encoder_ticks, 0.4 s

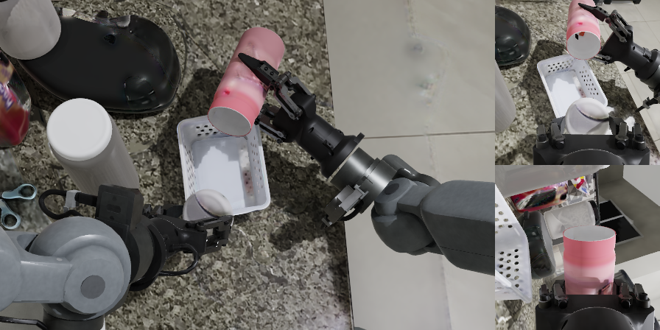R joints -8 55 -89 67 -7 10 60, 570 -13 130, 68 72 11, 12 -26 96, 64. L joints 150 46 -78 -125 -121 -5 -40, 369 39 132, 42 -38 -82, -32 -91 26, 66. Camera 113 -1 1072, 32 -2 -95, -5 -100 0
1960,2678,1035,2814,1972,2160,2727,64,3750,2569,1158,630,672,1993,1591,66

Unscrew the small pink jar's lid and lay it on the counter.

1978,2717,1000,2708,1857,2126,2777,23,3741,2603,1182,659,624,2084,1562,25
